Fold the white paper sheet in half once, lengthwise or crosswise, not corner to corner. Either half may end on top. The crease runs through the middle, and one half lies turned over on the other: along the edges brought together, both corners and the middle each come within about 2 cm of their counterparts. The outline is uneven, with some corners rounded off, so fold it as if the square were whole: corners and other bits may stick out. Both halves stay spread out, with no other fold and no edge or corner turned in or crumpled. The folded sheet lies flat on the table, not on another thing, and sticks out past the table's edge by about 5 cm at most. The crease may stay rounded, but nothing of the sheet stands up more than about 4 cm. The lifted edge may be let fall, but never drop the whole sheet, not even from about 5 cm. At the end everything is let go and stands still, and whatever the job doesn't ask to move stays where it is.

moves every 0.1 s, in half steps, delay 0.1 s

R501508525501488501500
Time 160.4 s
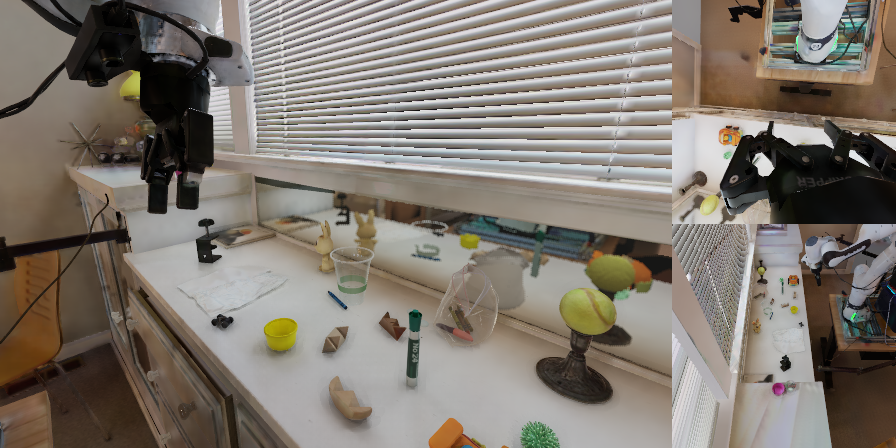C516 R450526345497594466427521565088e369438285

R504514552504478504500
R507522579506466505490
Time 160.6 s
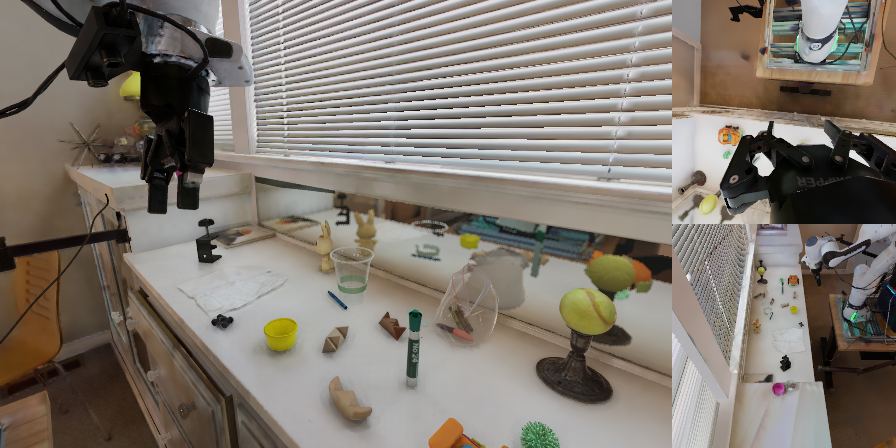C516 R450526347498594467425520562088e370438286

R510526594507460507490
R511522590507464507493
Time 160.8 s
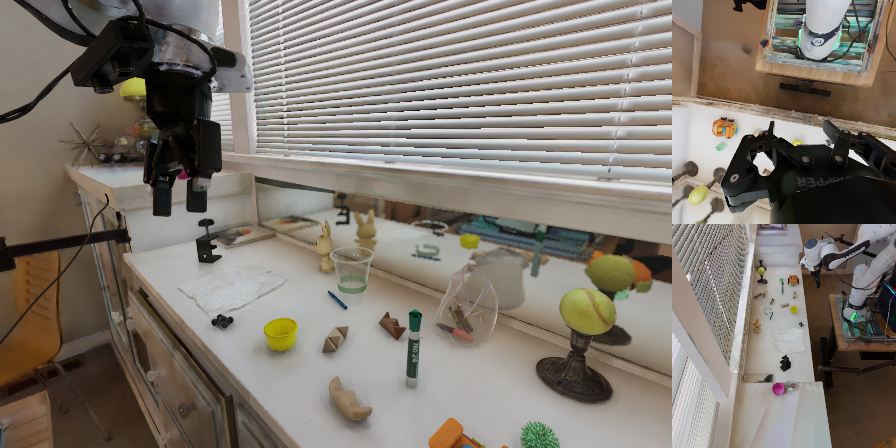C516 R450529353500595468419519555078e372437287

R513520594508464509495
R513520597509462511494
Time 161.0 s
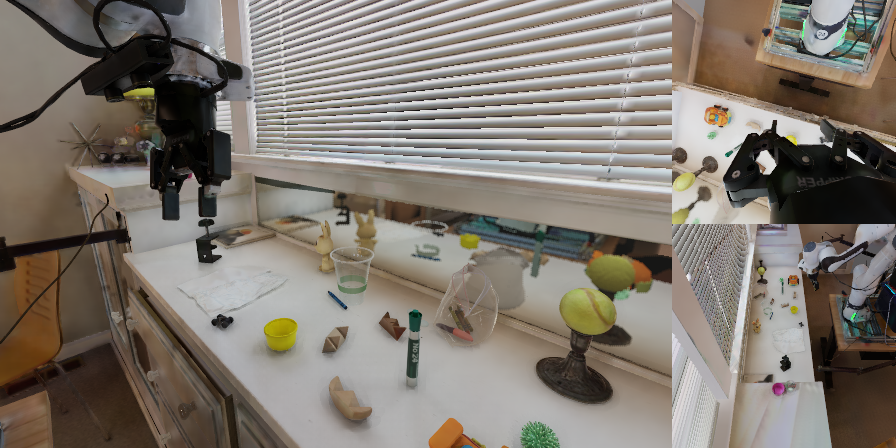C516 R451531359502595469414517548078e376436290

R512518591508464509494
R511520596509464508494
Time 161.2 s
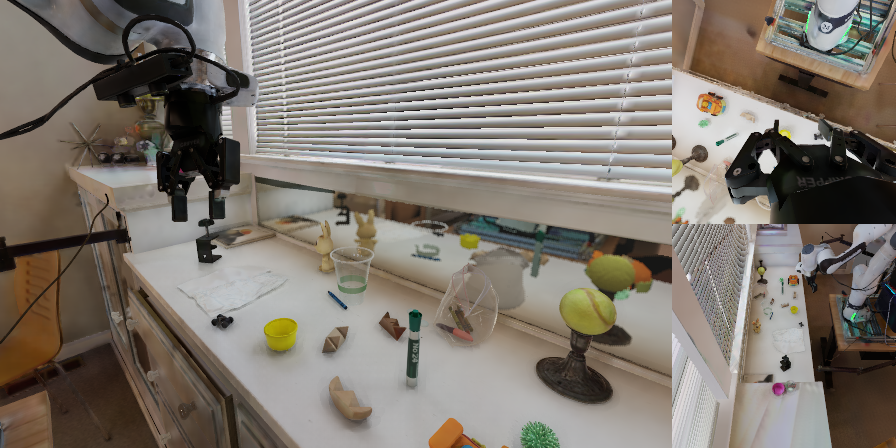C516 R451532365503596471410515540072e379435292

R512520601509462508494
R511518593509464508500
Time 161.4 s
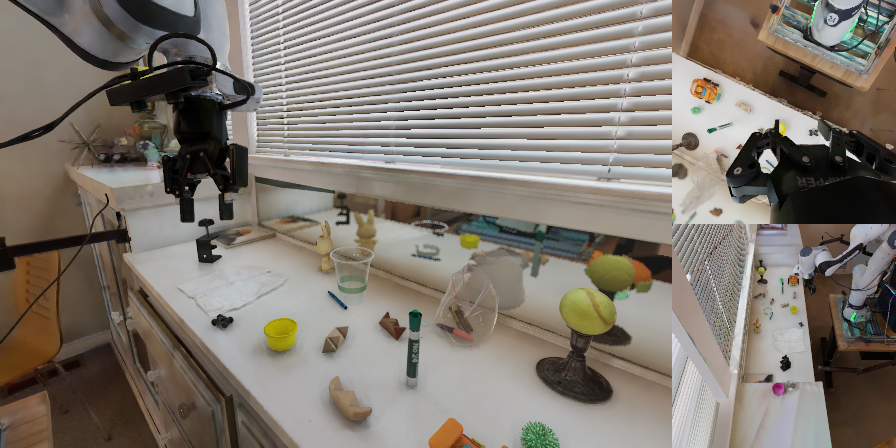C516 R452534371504596473406513532066e382434295

R511518596508462509495
R511520598508460509495
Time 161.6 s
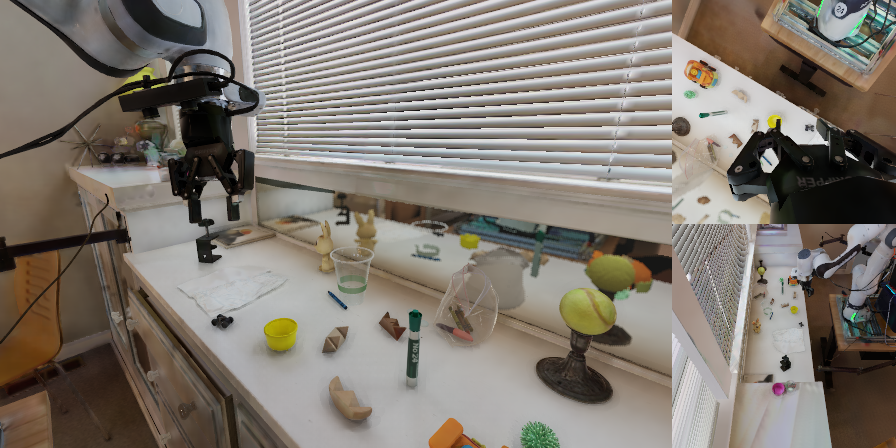C516 R452536377505597475403511523065e385434299

R511518593508464509500
R510520597508464509494
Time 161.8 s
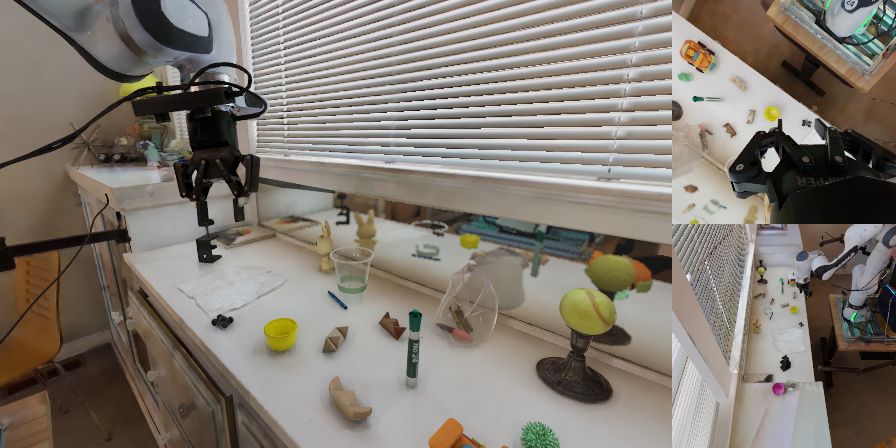C516 R453538383506597477401509514061e388434302

R512522601510462509494
R510518594509464508500
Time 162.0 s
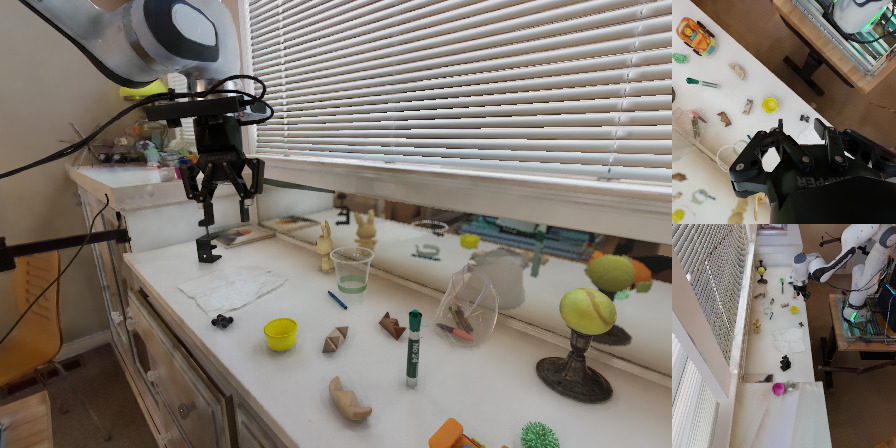C516 R453539389506598479400507505055e391434306

R510520597509462508494
R509520601508462509494
